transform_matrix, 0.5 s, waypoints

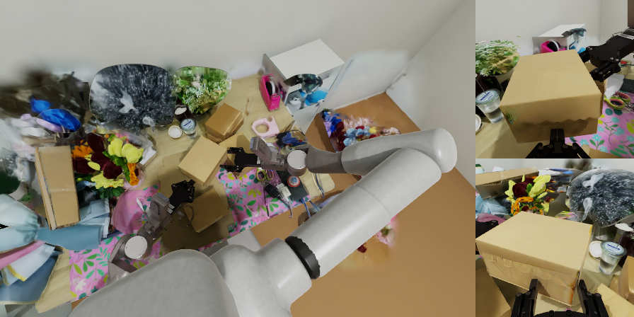R 360 -228 187, 64 73 -24, 75 -66 2, 52. L 352 -90 173, 42 -89 -16, -91 -40 -12, 0. Camera 73 -107 861, 36 -22 -91, -53 -85 0
right matrix: 0.141 0.754 0.641 0.360 0.195 -0.656 0.729 -0.228 0.971 0.022 -0.239 0.187; gripper: 0.052
left matrix: -0.044 -0.906 0.420 0.352 -0.201 -0.404 -0.892 -0.090 0.979 -0.123 -0.164 0.173; gripper: 0.000

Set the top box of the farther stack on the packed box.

right matrix: 0.153 0.765 0.625 0.257 0.181 -0.644 0.744 -0.156 0.971 -0.001 -0.237 0.161; gripper: 0.050
left matrix: -0.040 -0.914 0.404 0.254 -0.192 -0.390 -0.901 -0.028 0.981 -0.113 -0.160 0.152
